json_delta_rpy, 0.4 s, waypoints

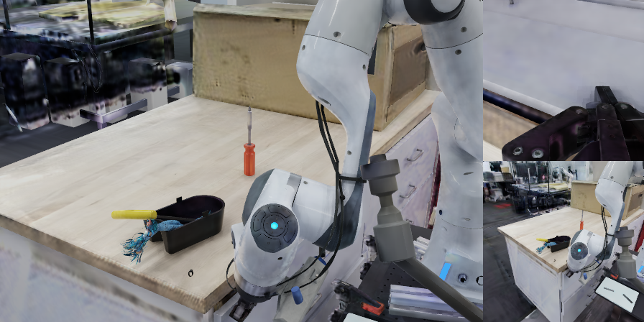R 335 309 -65, 36 -44 -82, 12 89 -43, 0. Camera -87 1115 620, 44 -81 -39, -88 -48 0

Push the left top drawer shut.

{"arm": {"position": {"x": 23.1, "y": 5.2, "z": -1.0}, "rotation": {"roll": 0.4, "pitch": -0.6, "yaw": 3.2}, "grip": 0.00}}
